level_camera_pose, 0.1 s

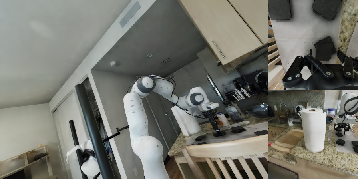R 508 325 817, -2 100 1, 59 1 81, 75. Camera 346, 9 -22 97, 93 38 0
R627581454498600501559501581075

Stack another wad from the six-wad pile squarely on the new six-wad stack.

R628582454499600500559500580074
